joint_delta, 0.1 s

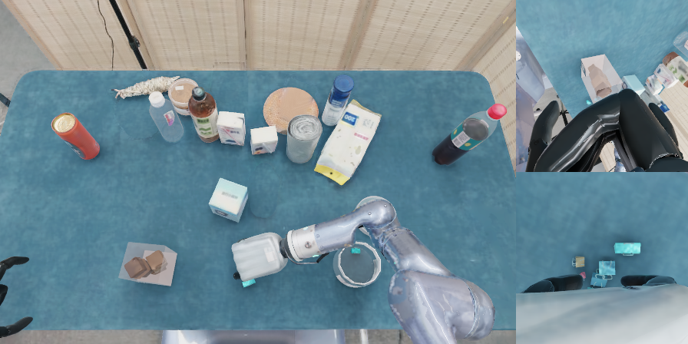R joints 78 -102 -18 -32 -133 74 24, 326 0 42, -8 -4 -100, -40 91 0, 40, tips -11 95 116, -24 129 139, -27 79 86, -39 82 70, -56 79 65. L joints 51 -110 -97 -101 37 -45 85, 243 406 205, 37 -54 -76, 91 5 41, 96, tips 14 75 133, 26 159 137, 30 80 88, 41 83 68, 58 79 64. Camera 235 -11 846, 36 2 -93, 4 -100 0

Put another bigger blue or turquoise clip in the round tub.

R519540514360513430431508t500500500i500501500r500500500l500500500 L500500500500500500500504t500501500i500499500m500500500
